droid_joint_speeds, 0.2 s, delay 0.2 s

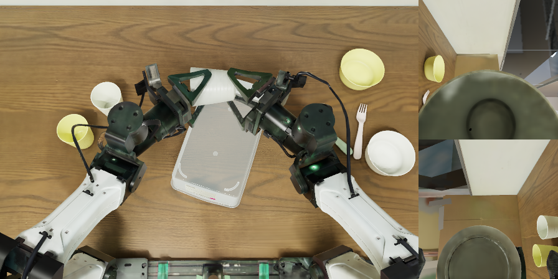R joints 21 75 35 39 -28 89, 353 -35 271, 66 75 -4, -4 -2 -100, 92. L joints -24 78 37 40 25 -91, 356 19 272, 67 -74 -3, 4 -1 100, 75. Camera 35 16 889, 32 -1 -95, 0 -100 1

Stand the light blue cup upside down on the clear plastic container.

[0.03, 0.05, 0.05, -0.02, 0.03, 0.00, 0.07, 0.00, -0.01, 0.00, -0.01, 0.00, 0.00, 0.24]
